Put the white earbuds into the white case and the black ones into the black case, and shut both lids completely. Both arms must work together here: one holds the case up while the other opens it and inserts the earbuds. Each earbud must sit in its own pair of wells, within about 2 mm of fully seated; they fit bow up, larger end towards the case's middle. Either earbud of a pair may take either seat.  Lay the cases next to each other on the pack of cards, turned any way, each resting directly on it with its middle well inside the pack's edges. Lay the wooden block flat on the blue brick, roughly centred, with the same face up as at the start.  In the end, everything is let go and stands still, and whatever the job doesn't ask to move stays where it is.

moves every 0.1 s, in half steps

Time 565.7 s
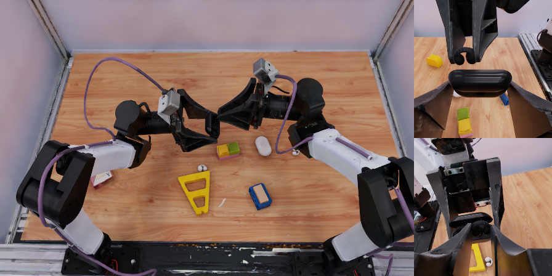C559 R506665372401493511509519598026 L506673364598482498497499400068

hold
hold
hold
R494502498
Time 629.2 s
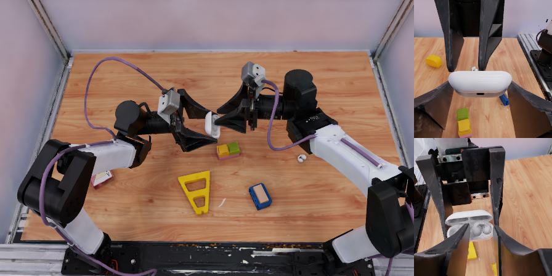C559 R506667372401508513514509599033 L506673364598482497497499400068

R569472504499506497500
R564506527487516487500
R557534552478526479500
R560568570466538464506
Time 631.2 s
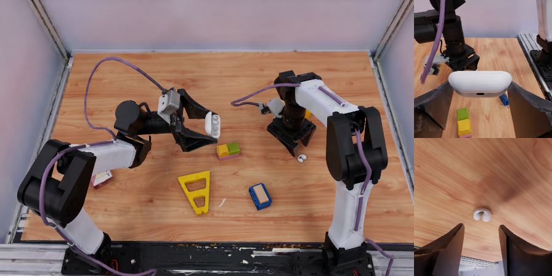C559 R570723376506600496574498567048 L506673364598482497497499400068

R520496480488494492500
R519496479487496494500
R516496479487496494500
R513498480488496497500
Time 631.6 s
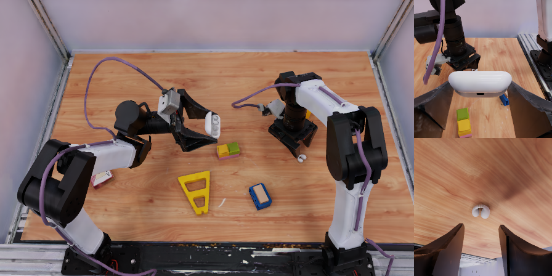C559 R572723375508599493574499568048 L506673364598482497497499400068

R509498487492498497500
R504498493
hold
hold
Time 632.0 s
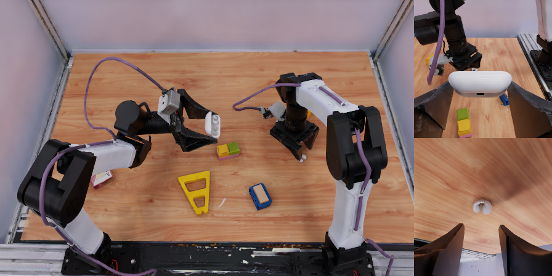C559 R573723373509599490573500569048 L506673364598482497497499400068

R498498503
R498498503
R499498504
R499498504
R499498504
R498498503
R498498503
R498498503
R499510504502510501500
R501522503502520501500
R501522503502520501500
R499530502502516501500
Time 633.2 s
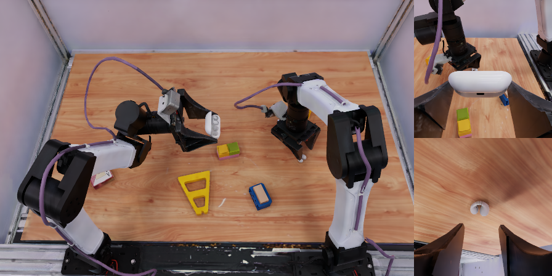C559 R574724373509599490576499565048 L506673364598482497497499400068

R496532499499510502500
R495534497499508502500
R495532492497506501500
R496532488497506501500
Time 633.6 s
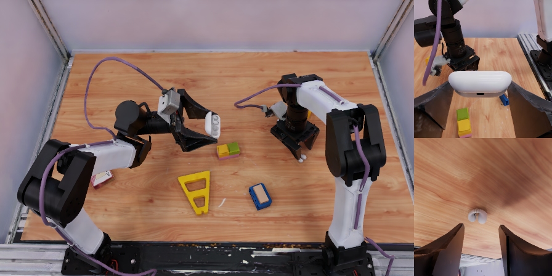C559 R573726375509599491577499563048 L506673364598482497497499400068

R498532489
R496534488
R496536488
R496530488
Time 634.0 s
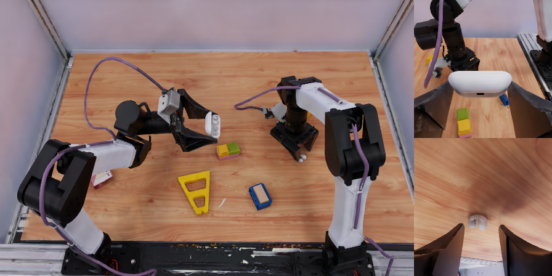C559 R573729374509599491578498563048 L506673364598482497497499400068

R496524488
R497518491
R496516488
R496516488
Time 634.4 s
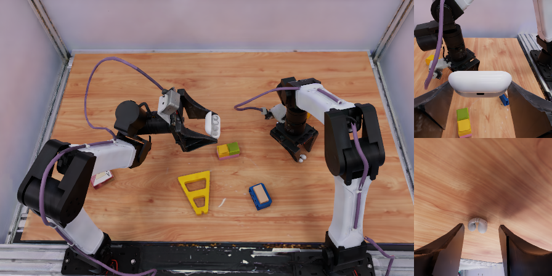C559 R573730374509599492578498563048 L506673364598482497497499400068

R498516489
R498510492
R498504496
hold
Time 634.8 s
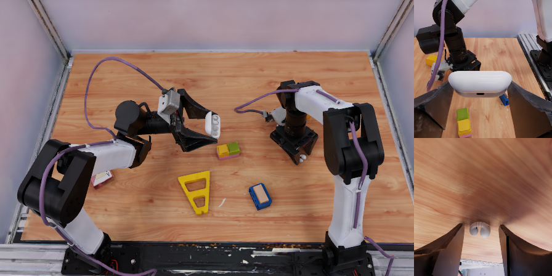C559 R574732373509599490579499561048 L506673364598482497497499400068

hold
hold
R497498501499498502460
R497498501499498502460
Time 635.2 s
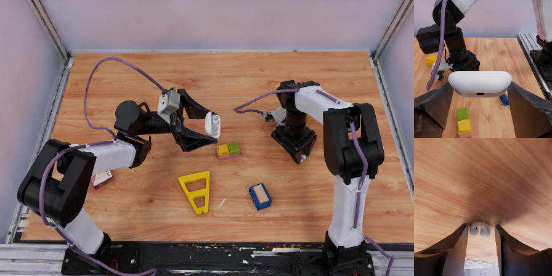C559 R573732373509599490579499561031 L506673364598482497497499400068

R497498501499500502464
R498498499499500502476
R500498500500500500476
R500498500500498500476
R498462499
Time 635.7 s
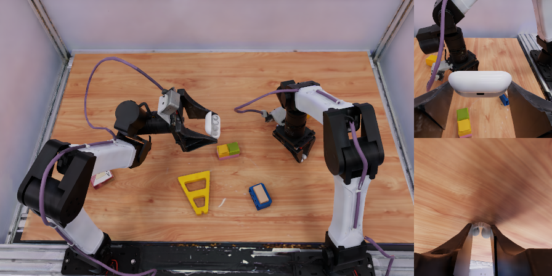C559 R573732373509599490579499561025 L506673364598482497497499400068

R500424500
R486404510507502507490
R475394524518504516490
R438408543537508538490
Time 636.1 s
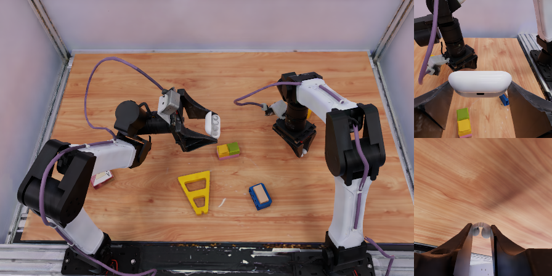C559 R571724374505599490579502561025 L506673364598482497497499400068

R407420561551512557490
R373420582567512577490
R353418598576508592490
R342398593578498601490
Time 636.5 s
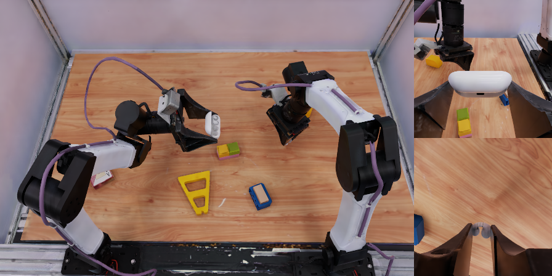C559 R557716381474596515581513557025 L506673364598482497497499400068

R335374593582488606490
R337342571584476605490
R343318550585466603490
R358298513586452599490
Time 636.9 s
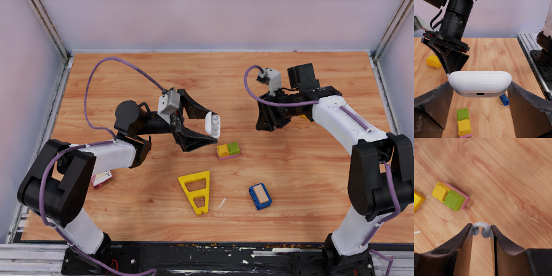C559 R536704389435566537568528568025 L506673364598482497497499400068

R371286485588444593490
R393290445587434583490
R408296411587426576490
R429318385584424562490
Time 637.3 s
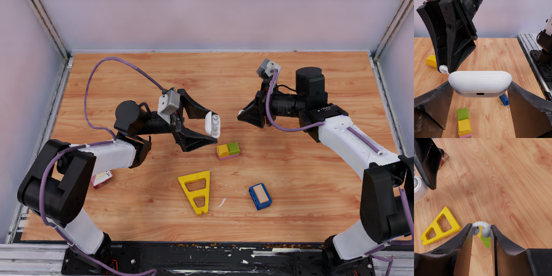C559 R520683383408525531537523590025 L506673364598482497497499400068

R445340369583424552490
R458374377573434538490
R465402389565444528490
R464434424547464519490
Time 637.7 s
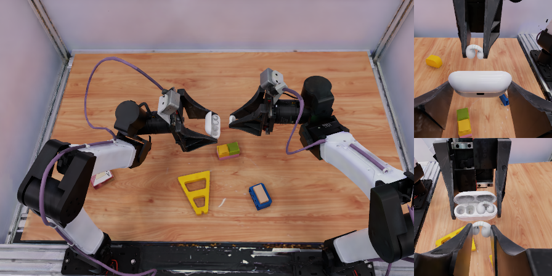C559 R512668368400501505505501600025 L506673364598482497497499400068

R461460453533480512490
R463474476523492508490
R468484491517498506490
R480486501513502506490
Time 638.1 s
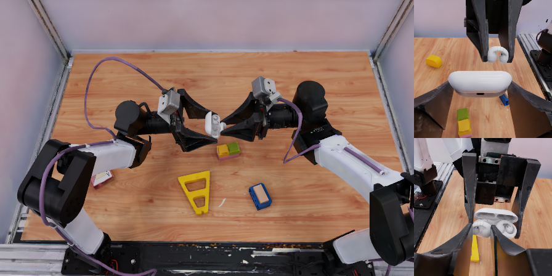C559 R506665362400499495495494600025 L506673364598482497497499400068

R489488510513506506490
R494488513511508505490
R497490512509508504490
R497490512509506504490
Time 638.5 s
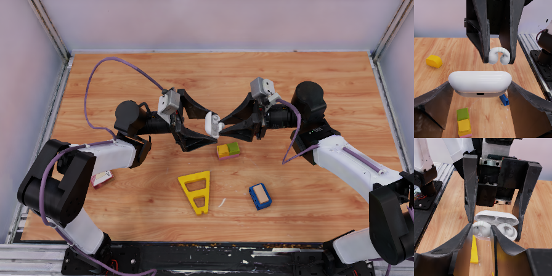C559 R506665362400498495496493600025 L506673364598482497497499400068

R495490511509506504490
R496490509509506504490
R497492508508504503490
R499496504
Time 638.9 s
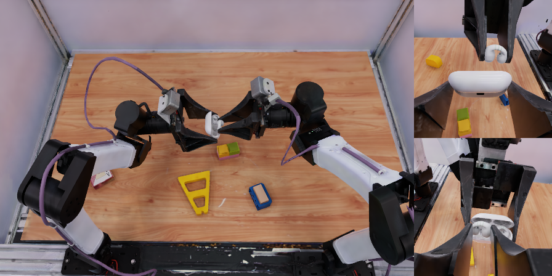C559 R505664364400497498498490599025 L506673364598482497497499400068

hold
hold
hold
hold
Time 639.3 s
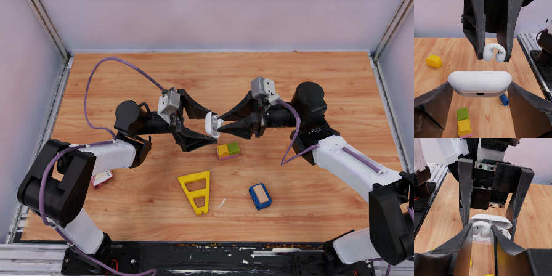C559 R505663364400497498498488599025 L506673364598482497497499400068

hold
R495506497
R491512496
R491512496
R489516498
R493518500
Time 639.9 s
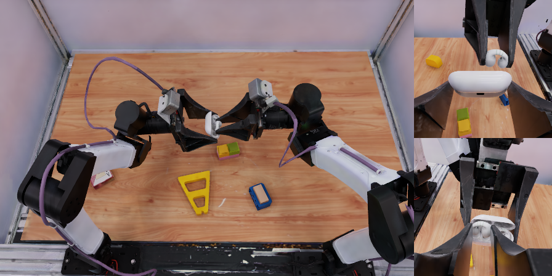C559 R504664363400497497498489599025 L506673364598482497497499400068

R493518500
R493520500
R494518501
R496512499
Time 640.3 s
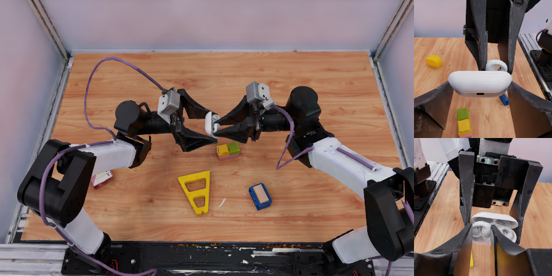C559 R503667363400497498498489599025 L506673364598482497497499400068

R497508501
hold
hold
hold
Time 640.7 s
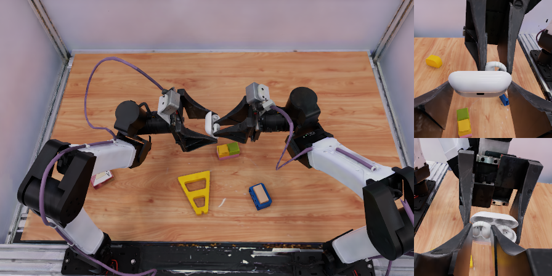C559 R503667363400497498498489599025 L506673364598482497497499400068

R498504499
R498504499
hold
hold
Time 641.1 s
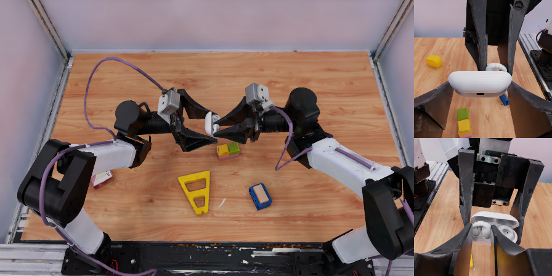C559 R503668363400497498498489599025 L506673364598482497497499400068

hold
R501502503
R501504503
R501504503
R501504503
R502502501498500499514
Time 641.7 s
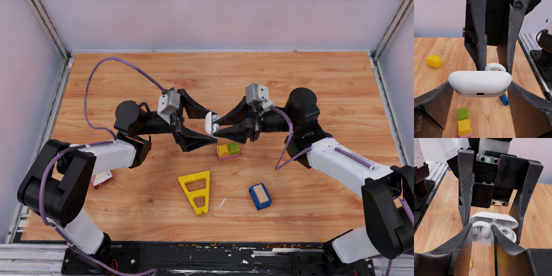C559 R503668364400497498498488599025 L506673364598482497497499400068

R501502498497500501507
R501502498497500501506
hold
R503494499
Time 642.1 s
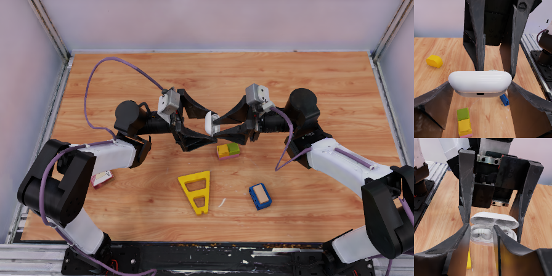C559 R503668364400496498498487599032 L506673364598482498497499400068

R503484499
R503474499
R503464499
R519460500
R535458501
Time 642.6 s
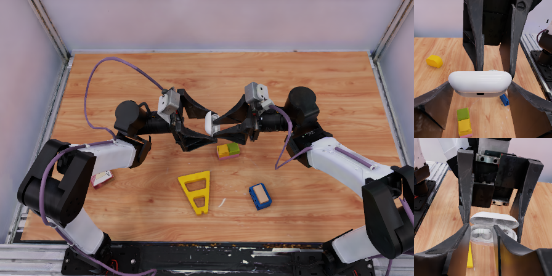C559 R503668364400497498498490599032 L506673364598482498497499400068

R544456502499500494500
R547454504498502489500
R529454502491502473488
R514458500489502462488
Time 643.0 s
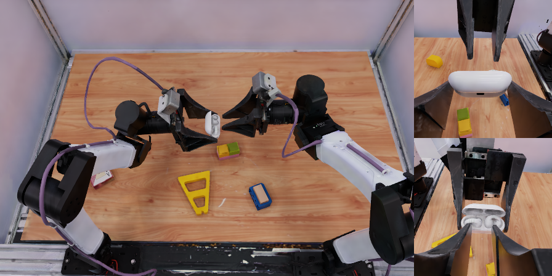C559 R508664367400504502501493600024 L506673364598482498497499400068

R506472499481504452483
R505494496474508445491
R507520490473508454494
R510534485477504466500
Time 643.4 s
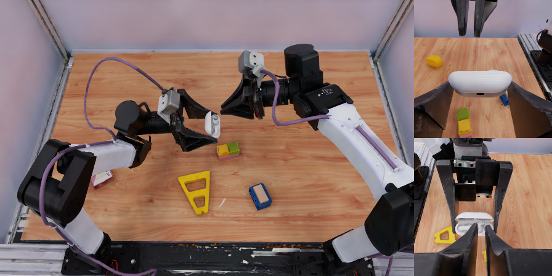C559 R508659370403524505505498600012 L506673364598482497497499400068

R516534479483502479500
R511512483492500490500
R504492491
R500482493
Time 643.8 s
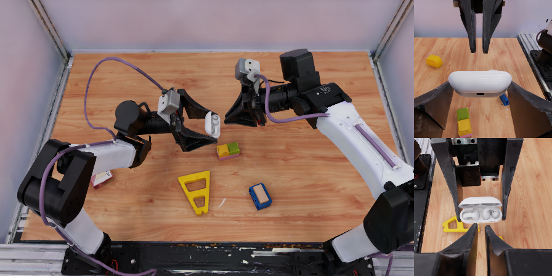C559 R510665368405532504506505600012 L506673364598482497497499400068

R499478494
R498478496505498503500
R497484498
R498490496
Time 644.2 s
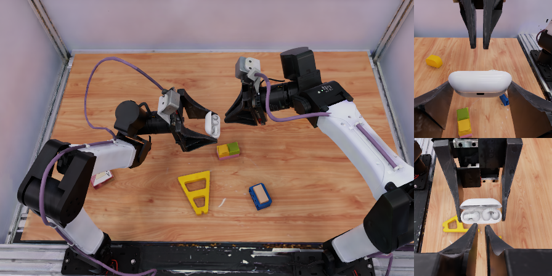C559 R510663368405531504506504600012 L506673364598482497497499400068

R498490496
R499492497
R499492497
R499492497
R499492497
R499492497
R499492497
R499492497
R499494497
R499496497
hold
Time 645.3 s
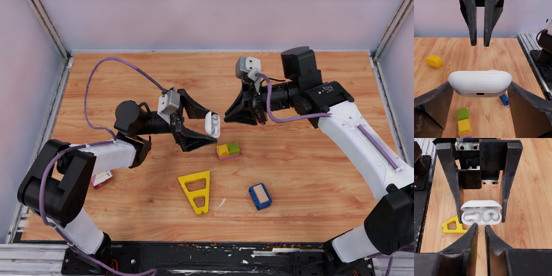C559 R510662368405531505506503600012 L506673364598482497497499400068

hold
hold
hold
R483498501498500484500
R466494501496500469500
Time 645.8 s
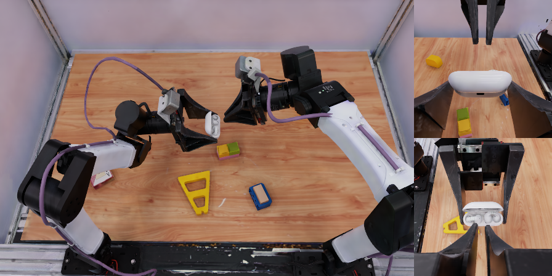C559 R508660367405531503504502600012 L506673364598482497497499400068

R449494505496500462500
R449522512493504455500
R459558516486510460500
R462568518486512467500
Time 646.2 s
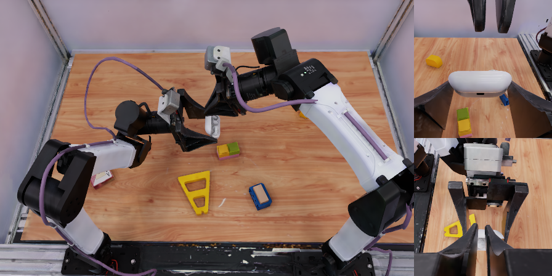C559 R497654366409541500500499600012 L506673364598482497497499400068

R476574518489512476500
R485574519493512481500
R492576523494512487500
R492586523494510487500
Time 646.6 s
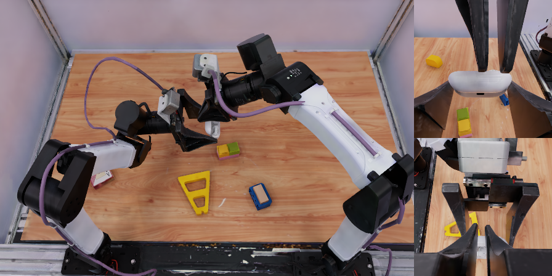C559 R494660366411546500501501600012 L506673364598482497497499400068

R496572521495510490500
R499550521498508492500
R509536520500508493500
R520534518498508492500
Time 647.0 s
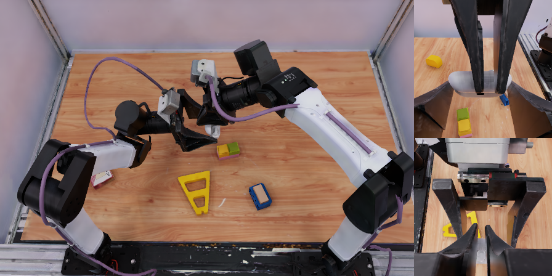C559 R493664366411546501502502600012 L506673364598482497497499400068

R529536514497508491500
R536532511497506491500
R541526510498506492500
R545520508500504493500
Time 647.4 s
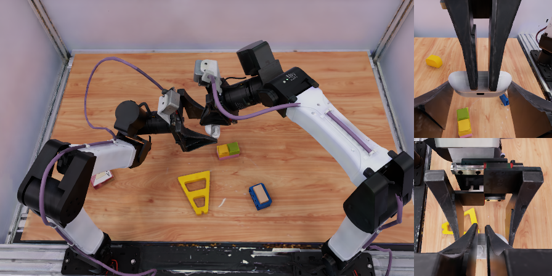C559 R496665368412548502504502600012 L506673364598482497497499400068

R545518501499502494500
R543520497497500493500
R539524495496500495500
R535530494494500494500
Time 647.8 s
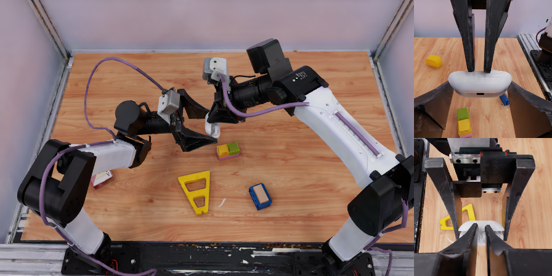C559 R500664368412547504505501600012 L506673364598482497497499400068

R538518493494500494500
R544504495495500492500
R554506494497500505500
R558506495499500516500
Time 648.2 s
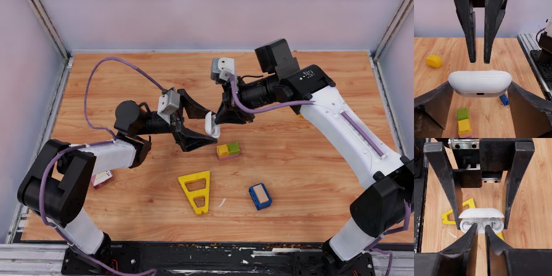C559 R506665368412547503506503600012 L506673364598482497497499400068

R552508493501498524500
R539514495501496524500
R524514499502494523500
R519518503501496520500
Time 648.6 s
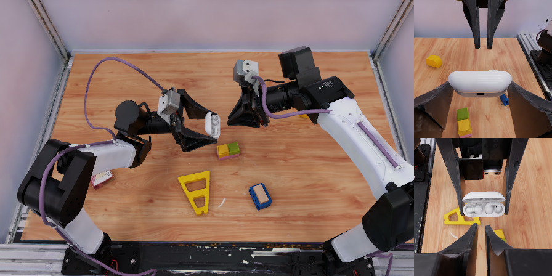C559 R512665367407537504505503600012 L506673364598482497497499400068

R519516503501498517500
R521514501501498517500
R521512501501498517500
R520514499499500516500
